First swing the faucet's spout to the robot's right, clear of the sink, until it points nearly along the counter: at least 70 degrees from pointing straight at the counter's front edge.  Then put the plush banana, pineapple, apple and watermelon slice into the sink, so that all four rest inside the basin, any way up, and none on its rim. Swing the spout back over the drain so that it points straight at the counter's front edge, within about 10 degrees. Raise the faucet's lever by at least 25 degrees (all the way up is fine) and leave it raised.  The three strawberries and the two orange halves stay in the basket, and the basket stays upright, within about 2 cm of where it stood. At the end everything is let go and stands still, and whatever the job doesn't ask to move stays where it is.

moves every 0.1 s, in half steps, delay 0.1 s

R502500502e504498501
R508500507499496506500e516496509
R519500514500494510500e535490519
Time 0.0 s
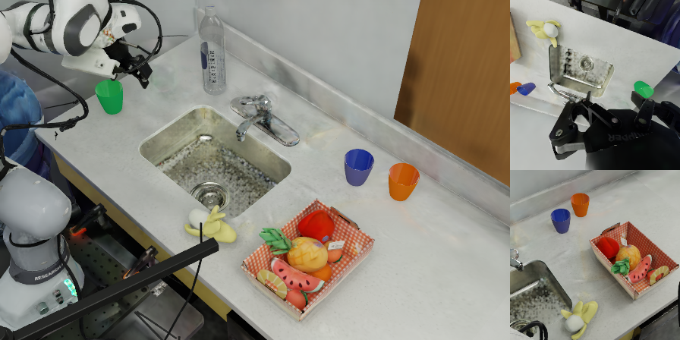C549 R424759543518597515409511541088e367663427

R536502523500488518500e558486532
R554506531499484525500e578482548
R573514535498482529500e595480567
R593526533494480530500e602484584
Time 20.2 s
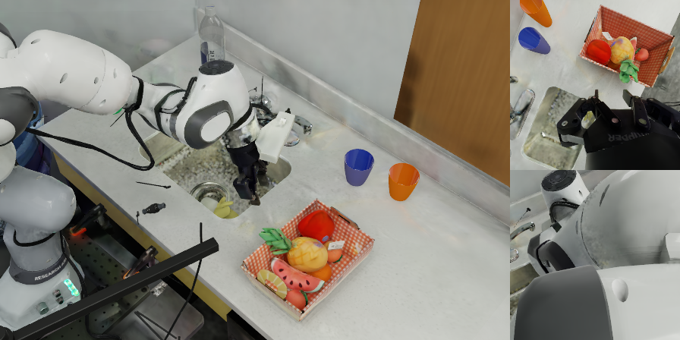C549 R504782473528595487469496405058e396662434

R521490409503488477500
R512490444504490483500
R507492468507490486500
R503492493508492488500
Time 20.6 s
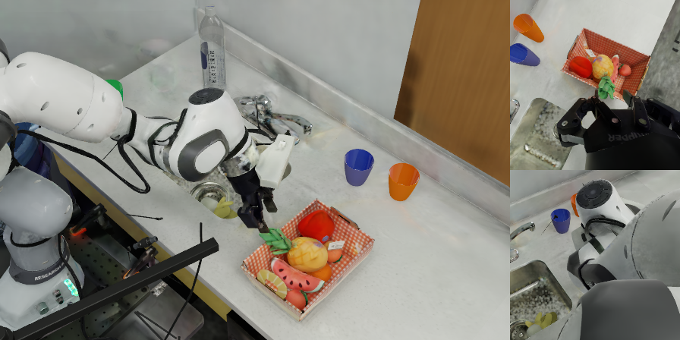C549 R508781456537592486471496404058e392663428

R499494506508492492500
R495494513507492492500
R495494515507494494500
R495494515507494494500
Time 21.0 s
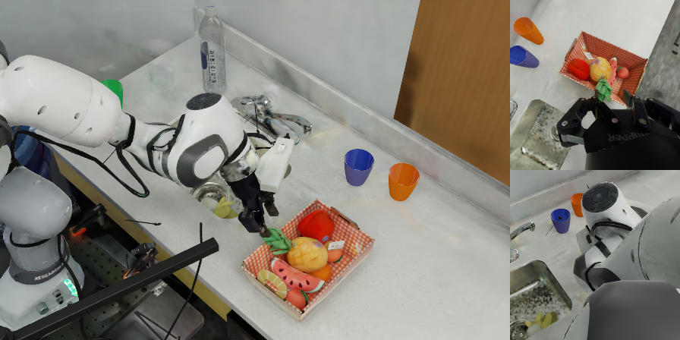C549 R509781454538591486472497404058e392663427

R495494515509494494500
R495494513507496494500
R493494508505498497500
R495496505
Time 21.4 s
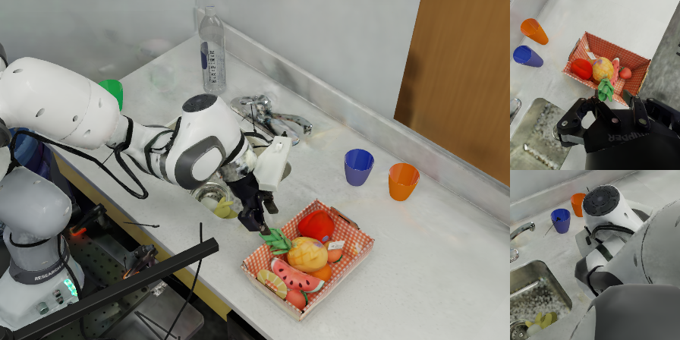C549 R509781456541591489474499403058e391663426

R499496504
hold
hold
hold
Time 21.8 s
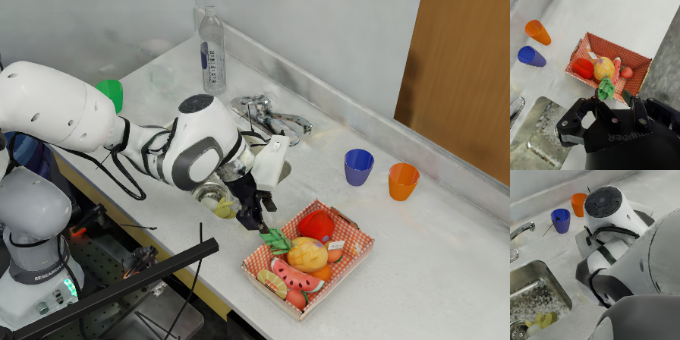C549 R508780456541591491475501403058e390663425

hold
R502502498
R501502496
R502502498
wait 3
R505512497
R511522495498498500500
R525550492
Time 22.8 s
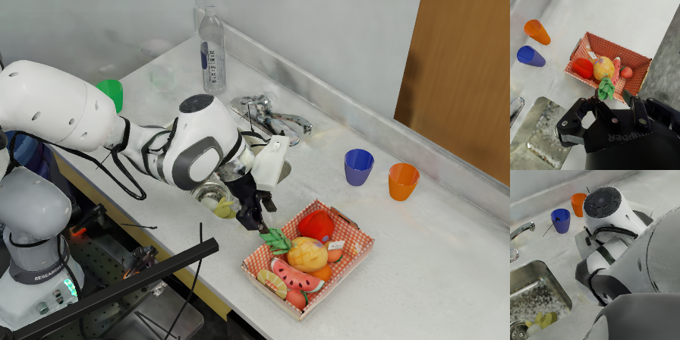C549 R508781456541591490475501403058e391663426

R541572491498494500500
R547586490498494500500
R551586489494492501500
R553576488491494498500
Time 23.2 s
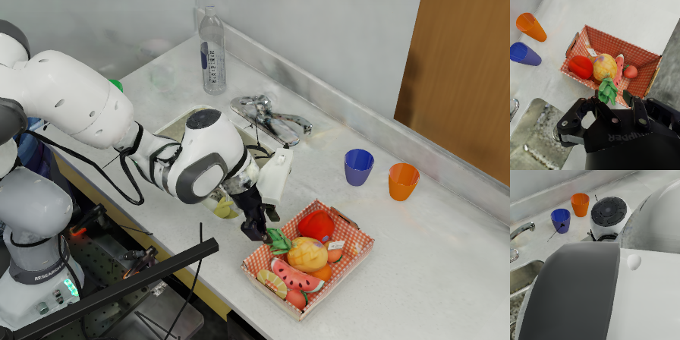C549 R511790456540591493475503403058e398663437

R552568486489494496500
R550560485489494496500
R548554483491494496500
R532550479494496499500
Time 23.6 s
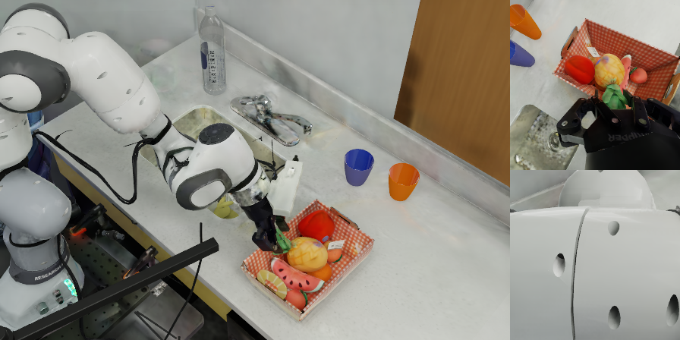C549 R517800456541591491476502403058e409666455

R525542482496496499500
R522522489498494498500
R520506496498494498500
R516496499
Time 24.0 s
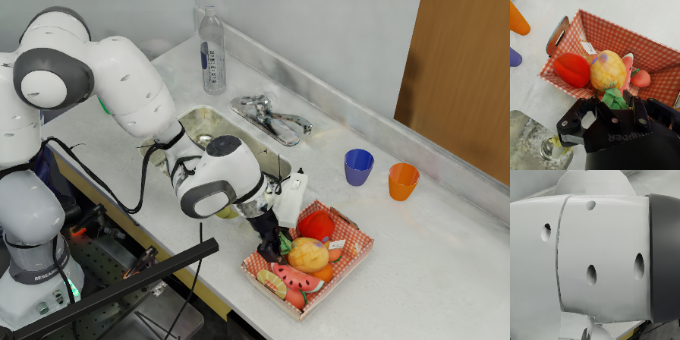C549 R519807453540591490476500403058e416669459

R513494501
R512492499
R512492499
R510494500
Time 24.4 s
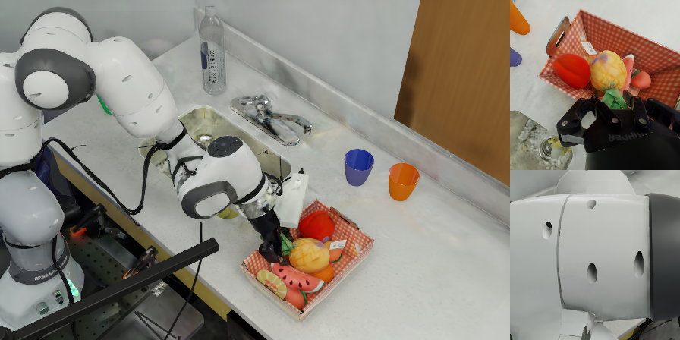C549 R519807453540591490476500403058e417669459

R508496500
R504498499
hold
hold
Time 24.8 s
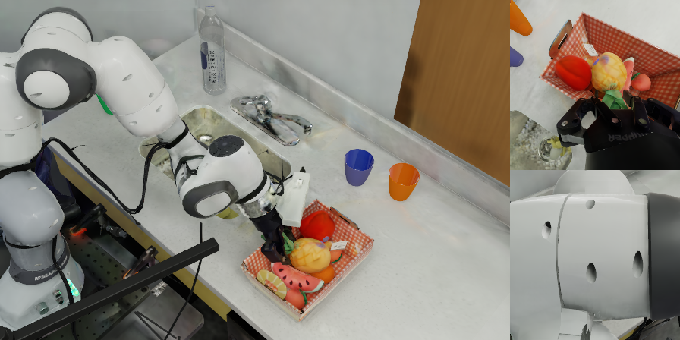C549 R520806453541591490478499402058e417670459

hold
R500498500500500498460
R500498500500500498460
R500500500500500500460
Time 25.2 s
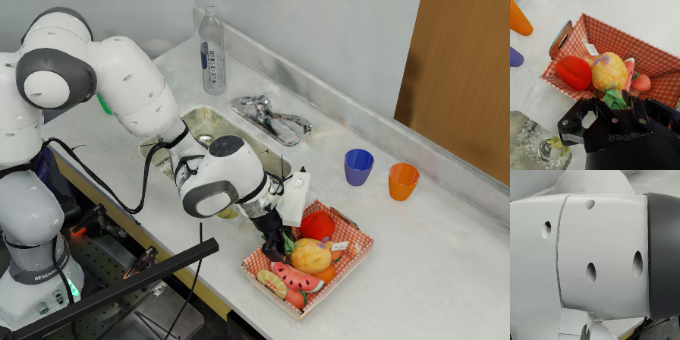C549 R521806453541591490478499402050e417670459

R498500498500502500460
R498500498500502500460
R498500498500502500460
R498500498500500500460
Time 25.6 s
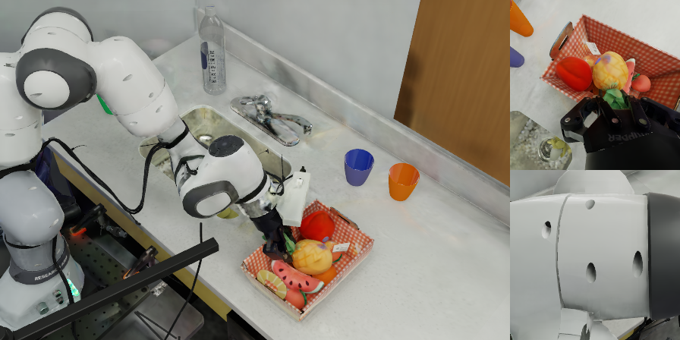C549 R521806453541591490478499402043e417670459

R496502501
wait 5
R498488500
R498474500
R498448502
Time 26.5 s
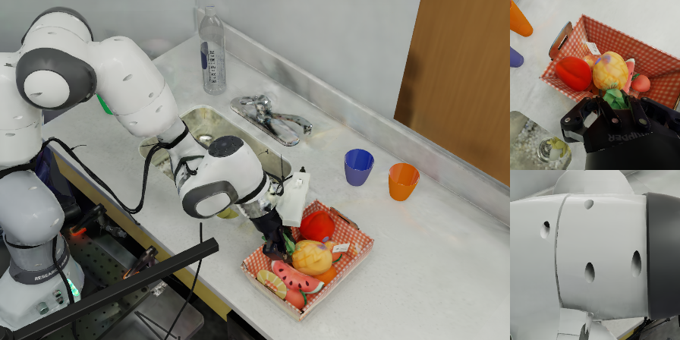C549 R521806453541590490478499402042e416669459

R497424503
R493384508507506505490
R492352512512510508490
R480340539517516511490
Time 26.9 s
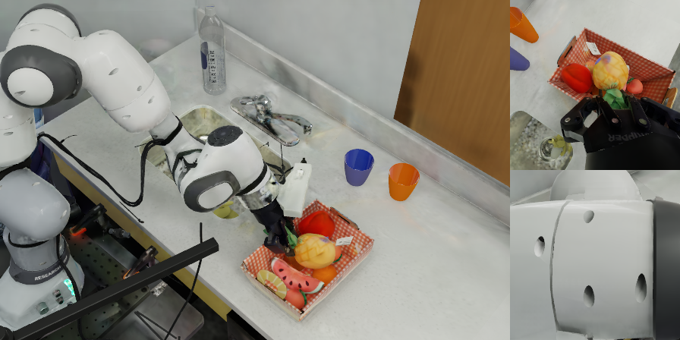C549 R522797453542590488478497402042e410667456

R466340561523520513490
R443378596523522511490
R428416620521522512490e432492415
R416454639517522511490
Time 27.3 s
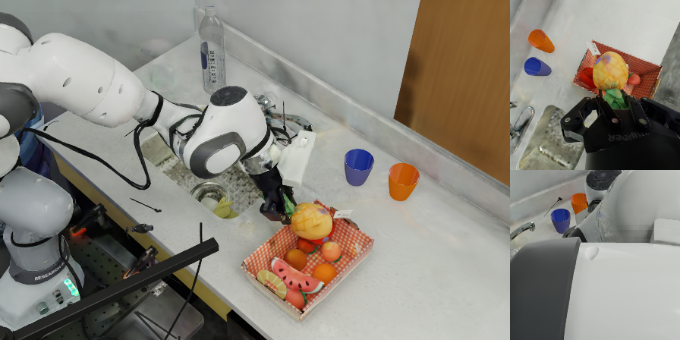C549 R518778463537593493469505405042e398662439

R413478644514522509490
R413494644513524512490
R415500644515524513490
R419502643515524513490
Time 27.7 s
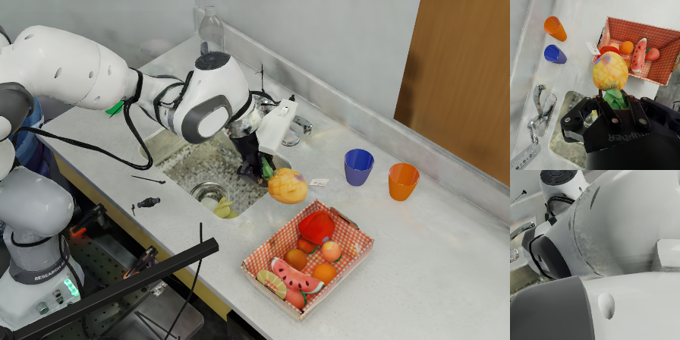C549 R506776487532595498460511409042e394662437

R423504644515524513490
R427514643516526515490
R430522646514526515490
R443544640514528515490
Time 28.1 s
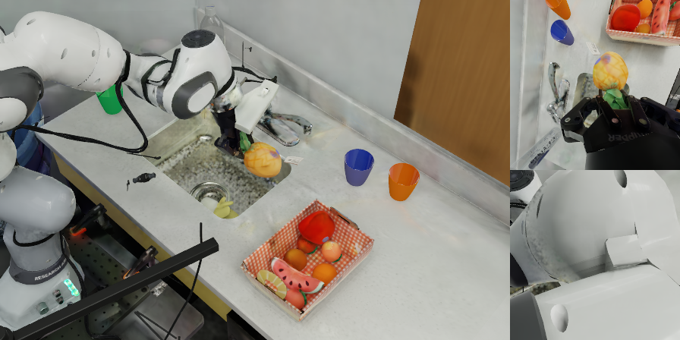C549 R492779510525597505450517415042e395661442

R454562637516528515490
R481592609515526513490
R503616581512524510490
R521634551510520508490
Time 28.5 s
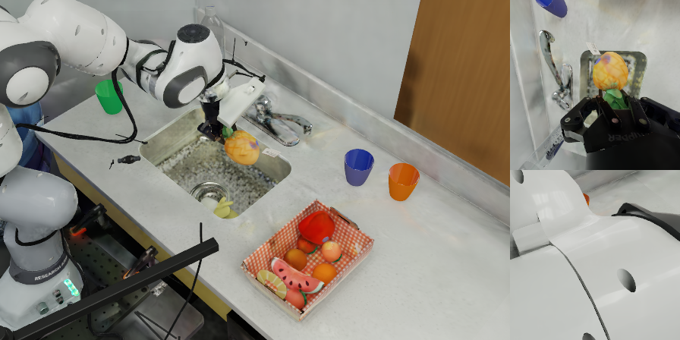C549 R482789528517598511438519424042e398663455

R532642534507516505490
R541654530505510503490
R546662531
R546660533
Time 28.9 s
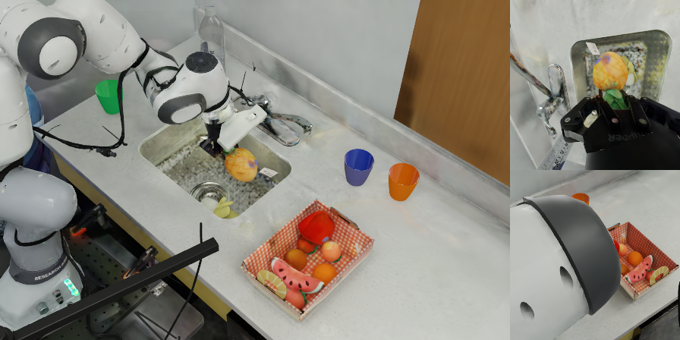C549 R483810532515598514430520432042e404670475

R545656537
R539634539
R536612541
R533586538506498501490
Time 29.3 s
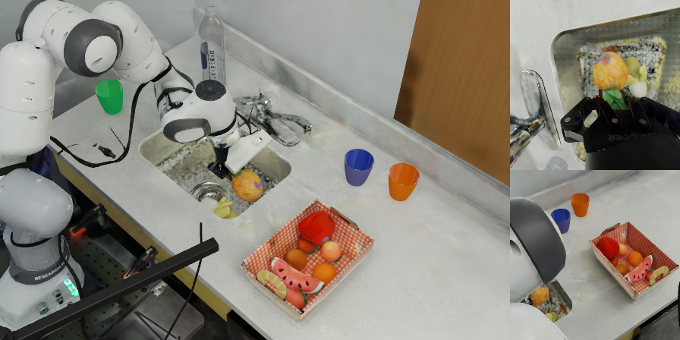C549 R486832534515598512429519432042e414683490

R529570537508498500490
R524550534508498500490
R521538530506498501490e534540513
R516522527507498503490e521526510
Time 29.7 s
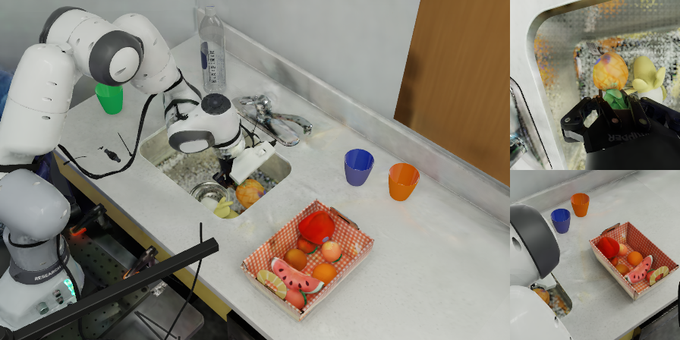C549 R489844536515598512430519432042e421691495

R512510526507498503490
R509502525506498501490
R505498523505496503490
R503498522505496503490
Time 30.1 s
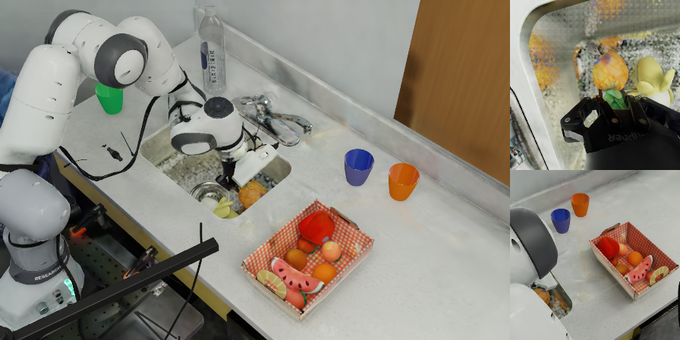C549 R490846536515598513429520432042e423694496

R503498522505496503490
R500500518
R499502513
R499502504
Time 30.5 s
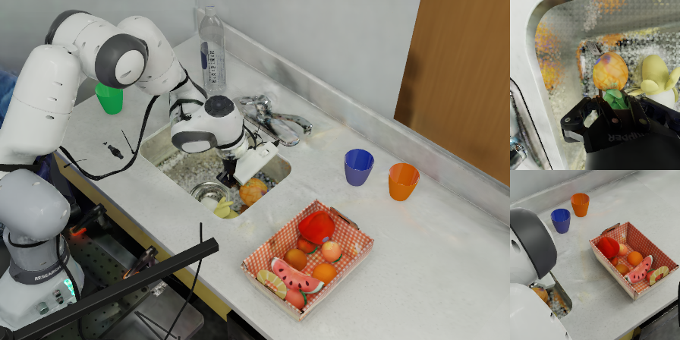C549 R491845539516598514430521431042e423694496

hold
hold
hold
hold
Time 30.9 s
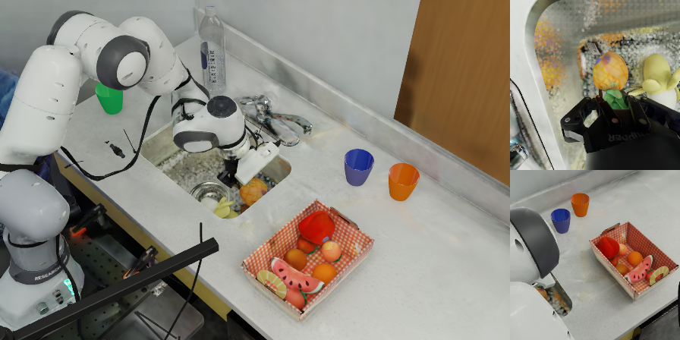C549 R491846539514598515430521431042e424694496

hold
hold
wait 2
R498498498500502500528
R498498498500502500528
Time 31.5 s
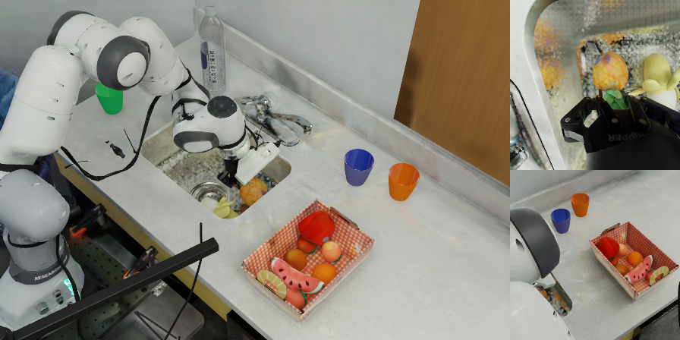C549 R491846539514598515430521431042e424694496

R498498498500502500528
R498498498500500500520
R498498498500500500510
hold
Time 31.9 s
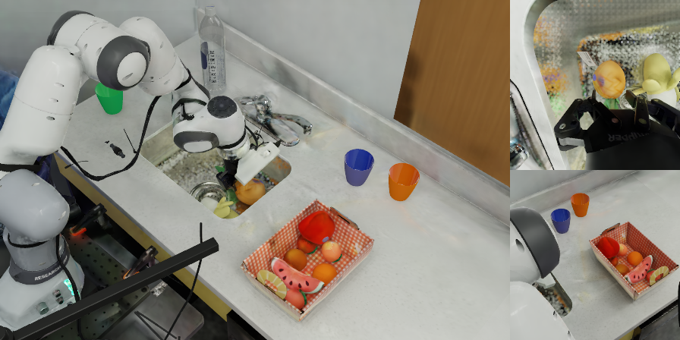C549 R491846539514598515430521431069e424694496

hold
hold
hold
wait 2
R498484498500500498513
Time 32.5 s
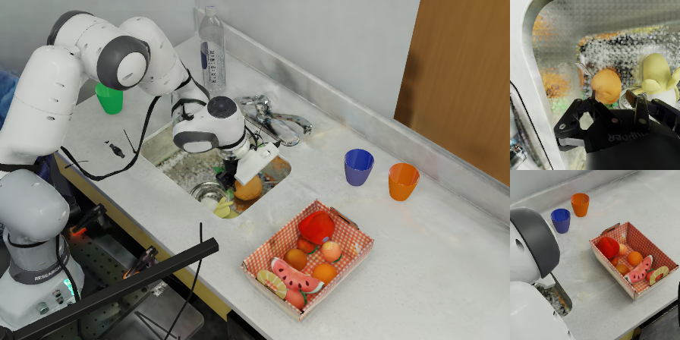C549 R491846539514598515430520431070e424694496

R495470497500500498513
R490430490500500498509
R484394483
R476352477
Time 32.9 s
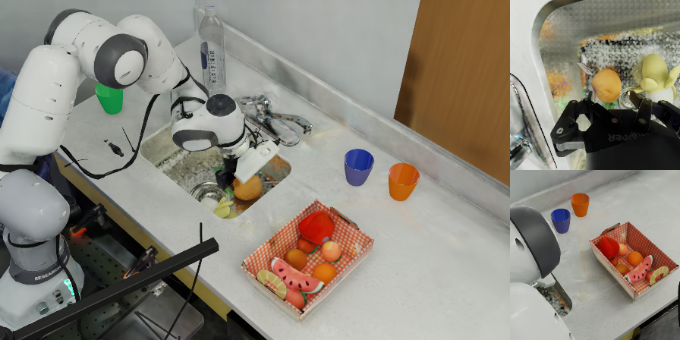C549 R491844539514598515430521431083e423693495

R465324471
R458308466499508504500
R453304463499514506500
R455312465500532508500
